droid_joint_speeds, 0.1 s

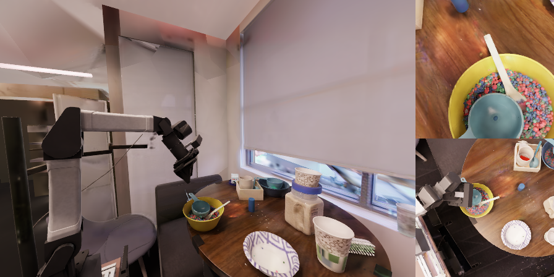R joints 14 94 91 -55 16 43, 382 76 197, 57 -13 -81, -49 -85 -20, 51. Camera 216 -459 401, 44 90 -7, 90 -44 -2

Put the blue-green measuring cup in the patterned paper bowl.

[0.11, 0.47, 0.48, -0.40, -0.03, 0.79, 0.32]
